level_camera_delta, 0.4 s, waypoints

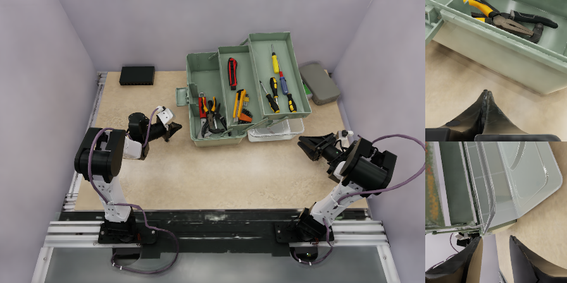R 351 875 488, -56 16 81, 11 99 -12, 30. L -135 898 568, 79 22 57, 57 7 -82, 0. Camera 972, 0 88 48, 100 0 0

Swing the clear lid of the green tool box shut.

R506503502501499502499 L509493506504503498500
